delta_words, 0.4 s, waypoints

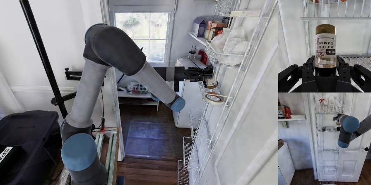R 329 269 599, 97 -10 -23, 23 0 97, 42. Camera 650, 0 53 85, 100 0 0

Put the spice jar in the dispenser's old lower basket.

R left 72 down 51 away 27 tipaway 2 tipleft 6 close 40
